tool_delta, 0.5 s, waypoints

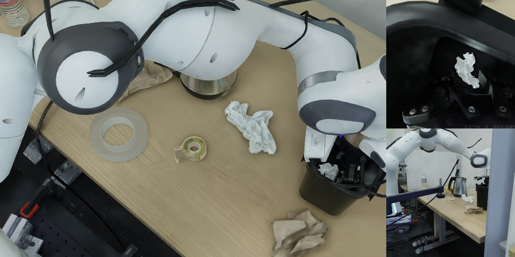R 304 910 405, -1 100 0, 23 0 97, 53. Camera 965, 0 88 48, 100 0 0

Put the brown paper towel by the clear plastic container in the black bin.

R511501359500499497502
